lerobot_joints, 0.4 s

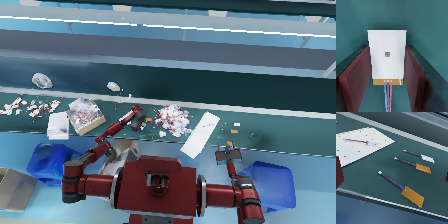R joints 74 -67 -80 -127 18 42 -8, 390 -421 121, 94 0 -35, 10 -95 29, 92. L joints -126 -90 140 -84 -28 106 56, 532 222 13, 1 1 -100, -95 31 -1, 27. Camera -136 -41 1335, 53 3 -84, 8 -100 1
{"right_j1.pos": 73.9, "right_j2.pos": -66.6, "right_j3.pos": -80.0, "right_j4.pos": -127.1, "right_j5.pos": 17.6, "right_j6.pos": 42.3, "right_j7.pos": -8.1, "right_grip.pos": 100, "left_j1.pos": -125.6, "left_j2.pos": -89.5, "left_j3.pos": 140.0, "left_j4.pos": -83.6, "left_j5.pos": -27.5, "left_j6.pos": 106.0, "left_j7.pos": 55.6, "left_grip.pos": 30}

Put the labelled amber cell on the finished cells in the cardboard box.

{"right_j1.pos": 73.9, "right_j2.pos": -66.6, "right_j3.pos": -80.0, "right_j4.pos": -127.1, "right_j5.pos": 17.6, "right_j6.pos": 42.3, "right_j7.pos": -8.1, "right_grip.pos": 100, "left_j1.pos": -126.3, "left_j2.pos": -89.6, "left_j3.pos": 139.7, "left_j4.pos": -84.6, "left_j5.pos": -28.1, "left_j6.pos": 107.5, "left_j7.pos": 55.2, "left_grip.pos": 24}
